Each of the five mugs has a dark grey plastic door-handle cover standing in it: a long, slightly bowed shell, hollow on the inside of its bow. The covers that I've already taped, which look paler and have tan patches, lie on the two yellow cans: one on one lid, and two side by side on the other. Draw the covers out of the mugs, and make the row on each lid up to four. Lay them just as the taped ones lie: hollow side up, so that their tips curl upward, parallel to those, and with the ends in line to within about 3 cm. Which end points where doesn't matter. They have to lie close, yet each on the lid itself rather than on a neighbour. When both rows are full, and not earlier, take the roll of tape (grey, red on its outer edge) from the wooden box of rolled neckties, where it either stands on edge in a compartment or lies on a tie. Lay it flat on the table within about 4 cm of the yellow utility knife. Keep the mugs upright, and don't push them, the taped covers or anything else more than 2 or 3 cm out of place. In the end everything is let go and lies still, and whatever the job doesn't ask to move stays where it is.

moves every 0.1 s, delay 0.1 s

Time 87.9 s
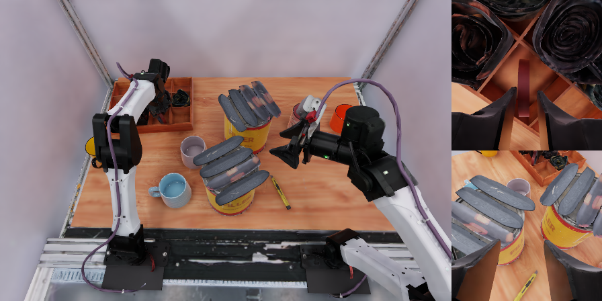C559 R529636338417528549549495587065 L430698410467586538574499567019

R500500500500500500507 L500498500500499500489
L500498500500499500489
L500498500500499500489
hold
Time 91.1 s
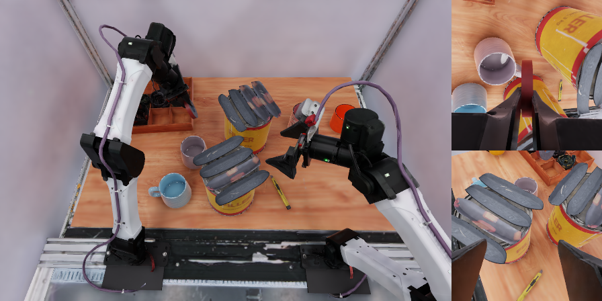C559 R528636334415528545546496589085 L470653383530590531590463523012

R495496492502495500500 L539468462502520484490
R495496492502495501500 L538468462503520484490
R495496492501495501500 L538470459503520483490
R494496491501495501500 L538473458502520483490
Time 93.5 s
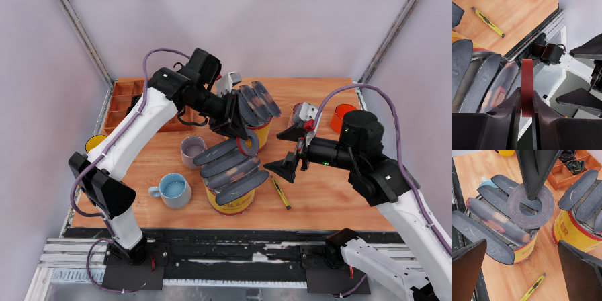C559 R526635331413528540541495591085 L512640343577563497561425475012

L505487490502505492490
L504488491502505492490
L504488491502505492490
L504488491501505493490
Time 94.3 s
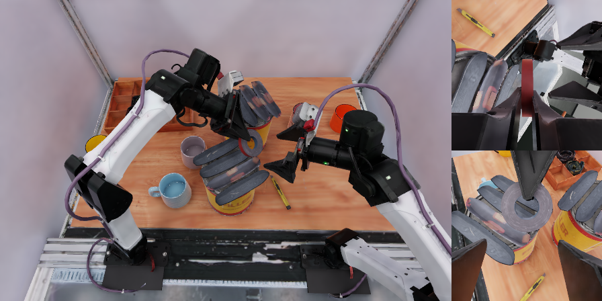C559 R526635331413527540540495591085 L514636341582558494554421471012

L500502501
L500503501
L500503501
L500503501
L500503501
L500503501
L500503501
L499503502
L499503502
R490501505 L499503501
R482501509501501500500 L500503501
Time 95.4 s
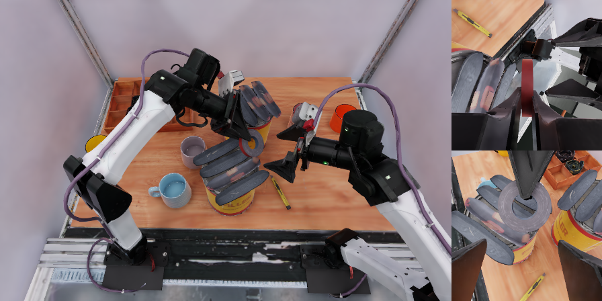C559 R526635331413528541541495591085 L514636340582557494553420471012

R478500512 L500503501
R479497515502503501500 L499503501
R484495517503504502500 L499503501
R487493515503504502500 L500503501
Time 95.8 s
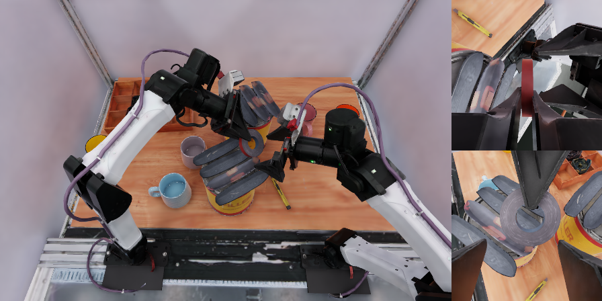C559 R519638333413532538539495592085 L514636340582557494553420471012

R489489511504503504500 L500503501
R490489510504503504500 L500502501
R492491508503502504500 L500502501
R493492508502502503500
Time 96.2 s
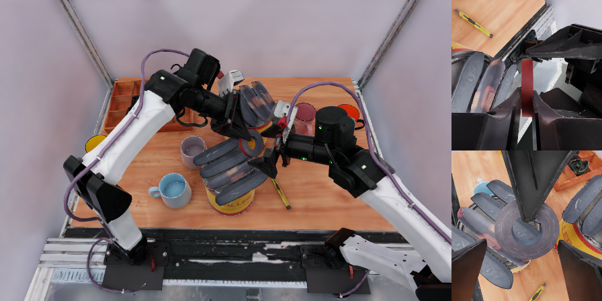C559 R516638335414531540540494591085 L514636340582557494553421471012

R493493508502502503500
R491494508502502503500
R492493506502501503500
R494492505502501503500
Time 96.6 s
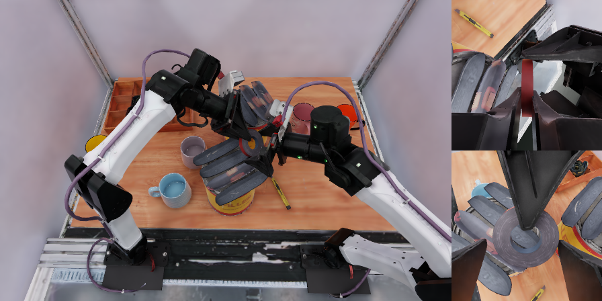C559 R514639336414531541541493591085 L514636340582557494553421471012

R497492504502501503500
R498491503502501504500
R498491503502501504500
R498491503502501504500
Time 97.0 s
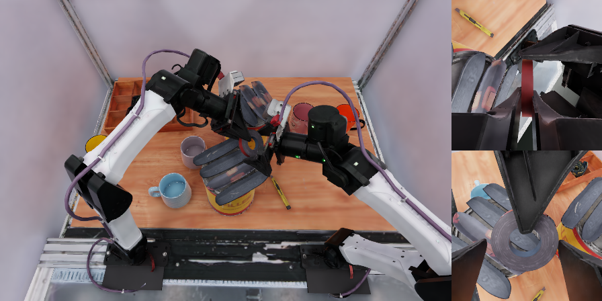C559 R513639337414531541541493591085 L514636340582557494554421471012

R498493502502501503500
R499495501
R500498500
hold
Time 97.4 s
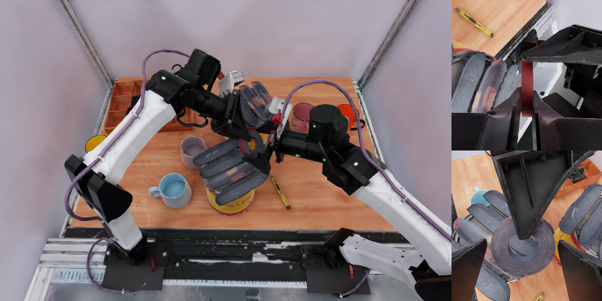C559 R513637338414528542542493591085 L514636340582557494554421471012

hold
R501501499
R501501499
R501502499
R501501499
R501502499
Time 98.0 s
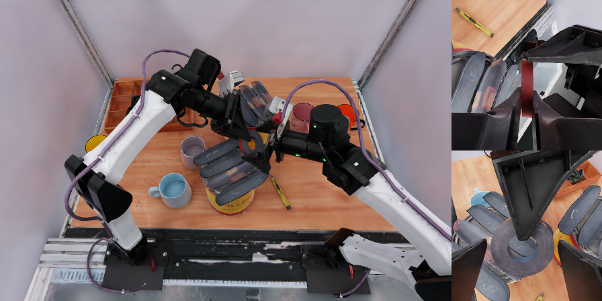C559 R513636338414527542542493591085 L514636340582557494554421471012

R500503499
R500503500
R500503500
R500503500499500499460
R500503500499500499460
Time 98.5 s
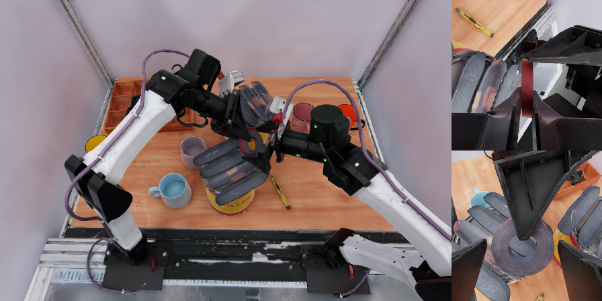C559 R513636338413527542542492590080 L514636340582557494554421471012

R500503500499500499460
R500503500499500499460
R500503500499500499460
R500503500499500499460
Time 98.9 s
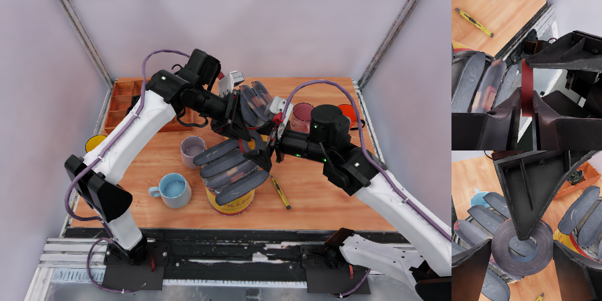C559 R513636338413527542542492590071 L514636340582557494554421471012

R500503500
R500503500
R500503500
R500503500
R500503500
R500503500
R500503500
R500503500
R500502499
R500502499
R500502499
R500502500
R500502500
L500499500500500500534
L500499499500500500534
L500498499500500499531
R500493501502500502490
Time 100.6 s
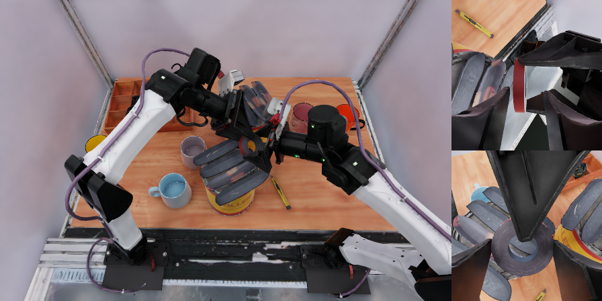C559 R513639337415531541542495591071 L514636341582557494553421470044

R499489501504500503490 L499503499
R499488501504500503490 L500503499
R499488501504500503490 L500502498
R499489501504500503490 L490495499
R499489501504500503490 L479487500
R500491501503500503490 L468478500
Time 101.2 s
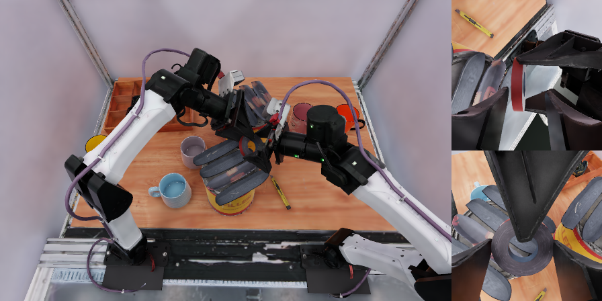C559 R513639338414531542542494591071 L513636340582557494553421471046

R500494500 L460470501
R500498500 L469475498
R512510503496504497490 L480487494500502501500
R525520506493509495490 L490500493497502502500
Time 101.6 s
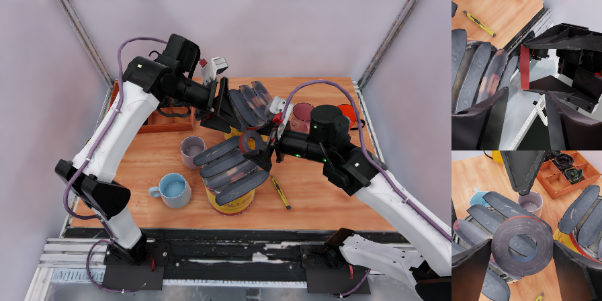C559 R513636338414527543542492590071 L504628343583556498553420470046

R530524506491511494490 L493503496497501502500
R538533507489514491490 L494501499
R540541506486515490490 L493501502
R536543505485514490490 L493500503499500501500
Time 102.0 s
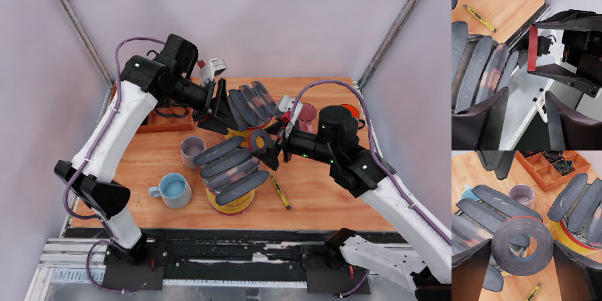C559 R520638339418530549550493587071 L503628342582557496554421471046

R538547504484515489490 L493500504499499501500
R538548502483515489490 L493500505
R532541500485512491490 L494500504
R531545499485513491490 L494500505500499500500
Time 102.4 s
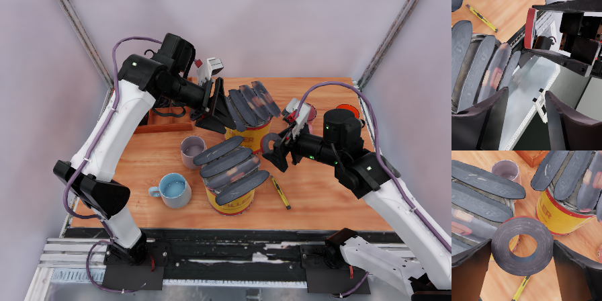C559 R529646342428541556560497580071 L501628343582557497554421472046

R530549497484513491490 L494500505500499500500
R528547496485513491490 L495501504
R529550496484514491490 L494501505499499500500
R529551496485515491490 L494501505
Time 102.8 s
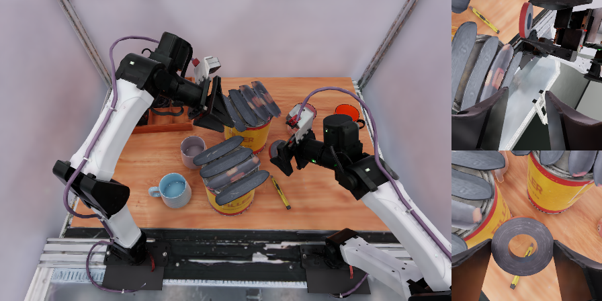C559 R536656342437550559568499573071 L500628344582557498555421473046

R529553495485515492490 L494501505500499500500
R530556494484516491490 L494501505
R530555494485516492490 L495501504500499500500
R529554494486517492490 L495501504
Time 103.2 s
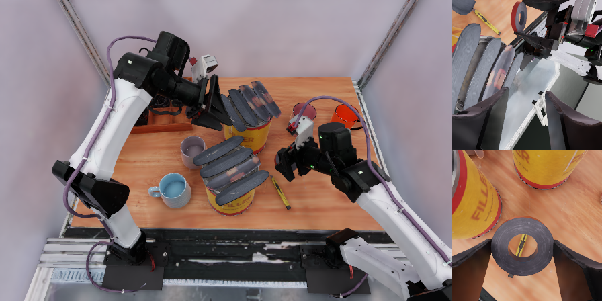C559 R543668342448561560576501565071 L499628345582557500555421474046

R530555494486517491490 L494501505499499501500
R529552496487517492490 L494501505499498500500
R527548498488516492490 L494501505
R522538498490514494490 L495501504
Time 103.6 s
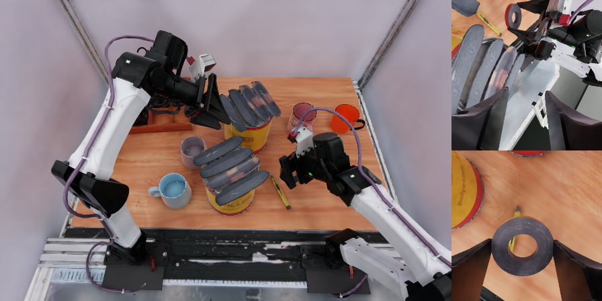C559 R549682340461571559584501555071 L498628346582557501555421475046

R520534497491512494490 L496501503
R518529497493511495490 L496501503
R518530497493511495490 L496501503500499500500
R517529495492510495490 L496501503
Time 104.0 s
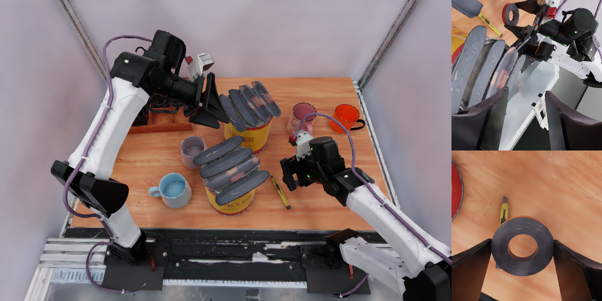C559 R553690340469575558588500547071 L498628347582557502556421475046

R516526495493509496490 L497501503
R515522495494508497490 L497501502
R514521495494507497490 L497501503
R513521494493507497490 L497501503
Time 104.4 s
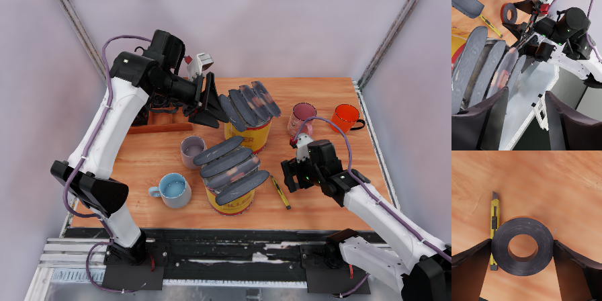C559 R555694340474577558591499543071 L497628348582557502556421476046

R513521494493507496490 L497501502
R513521493493507496490 L498501501
R512518493494506497490
R511515494494505497490
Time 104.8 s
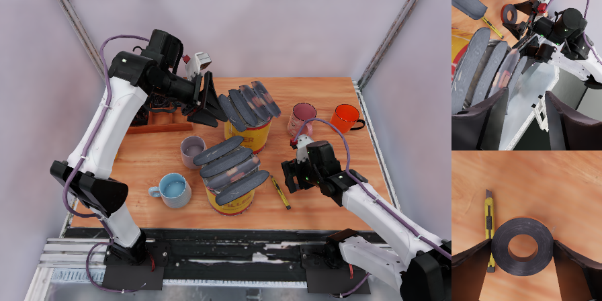C559 R557697340477579557592498540071 L496628348582557503556421476046

R509513494494504498490
R509513494494504498490
R509512494495504498490
R508511494495504498490
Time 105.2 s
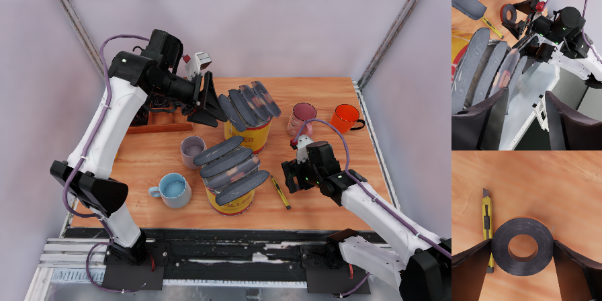C559 R557698340478579557592498539071 L496628348582557503556421475046

R507511493495503498490
R505509494496502499490
R504506495497501499490
R502503496
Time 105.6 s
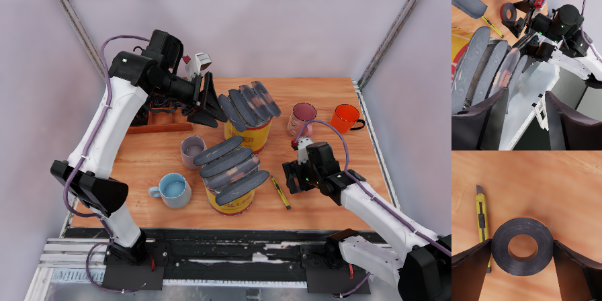C559 R559700339480581555593498537071 L496628348582557502556421476046

R501501497
R500501497
R500501498
hold
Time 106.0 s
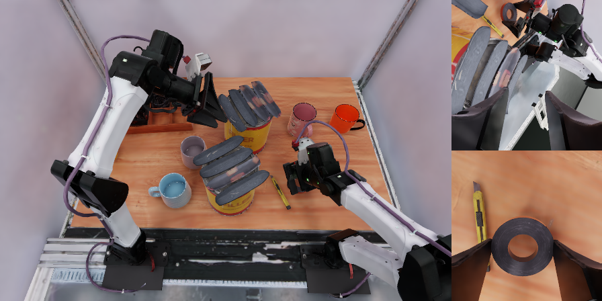C559 R559700338481582554593498536071 L496628348582557502556421476046

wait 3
R499507500
R498513501
R498513501
R497511504
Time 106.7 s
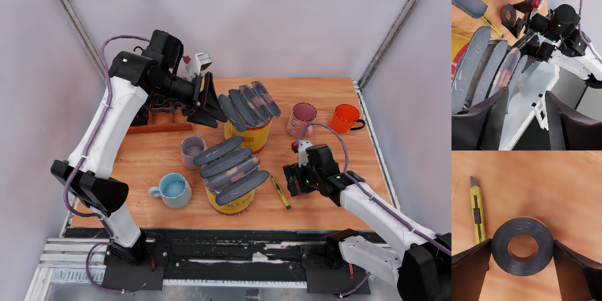C559 R560703337481583552593498536071 L496628348582557502556421476046

R496506508505500501490
R496506509505500502490
R497505508505500502490
R496504508504500502490
